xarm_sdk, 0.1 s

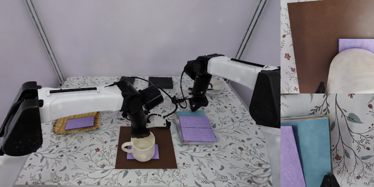R 408 -247 76, -1 0 -100, 100 -2 -1, 0. L 270 -15 69, 14 -19 -97, -99 -3 -13, 10. Camera -81 -20 578, 77 4 -64, 4 -100 -1
right.set_servo_cartesian([407.8, -247.4, 76.5, -179.4, -0.1, 88.8])
right.set_gripper_position(0)
left.set_servo_cartesian([269.7, -15.5, 68.5, -172.2, -10.9, -89.7])
left.set_gripper_position(101)

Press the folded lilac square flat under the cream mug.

right.set_servo_cartesian([407.6, -247.1, 76.3, -179.3, -0.1, 88.9])
left.set_servo_cartesian([269.8, -15.0, 69.0, -172.2, -10.5, -89.7])
left.set_gripper_position(204)
